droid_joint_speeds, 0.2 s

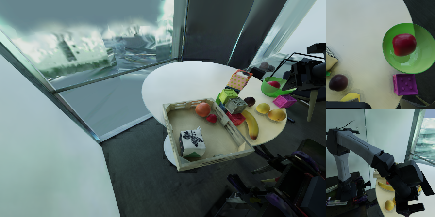R joints -49 101 81 -32 -8 -12, 298 -318 135, 50 -36 -79, -56 -83 2, 74. Camera 307 422 423, 58 -39 -72, -56 -83 0

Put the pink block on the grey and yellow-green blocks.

[-0.31, 0.25, 0.25, -0.12, -0.20, -0.32, 0.00]
